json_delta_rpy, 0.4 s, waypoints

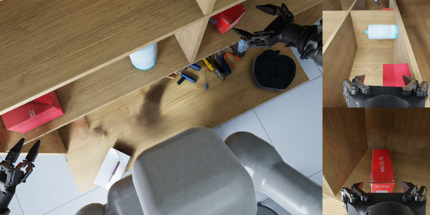R 322 -373 628, 77 26 -58, 32 -95 0, 89. L 274 263 605, 63 -77 0, 0 0 -100, 89. Camera 100 -18 1326, 15 -7 -99, -44 -90 0

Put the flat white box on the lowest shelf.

{"right": {"position": {"x": -13.5, "y": -6.9, "z": 10.7}, "rotation": {"roll": -0.2, "pitch": -0.3, "yaw": -0.5}}, "left": {"rotation": {"roll": 0.1, "pitch": 0.0, "yaw": -0.1}, "grip": 1.00}}
